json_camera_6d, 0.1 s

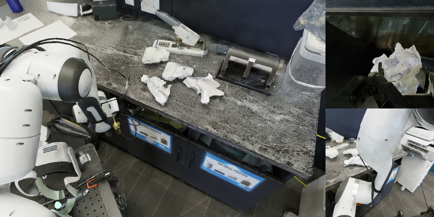R -107 -25 1102, 81 -15 57, -56 -49 67, 50. Camera 758, 0 -59 -81
{"arm": {"position": [-0.107, -0.025, 1.102], "rotation": [-0.179, 0.857, 0.484, -0.560, -0.493, 0.666], "gripper": 0.050}}

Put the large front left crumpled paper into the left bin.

{"arm": {"position": [-0.103, -0.030, 1.122], "rotation": [-0.154, 0.854, 0.497, -0.590, -0.483, 0.647], "gripper": 0.018}}
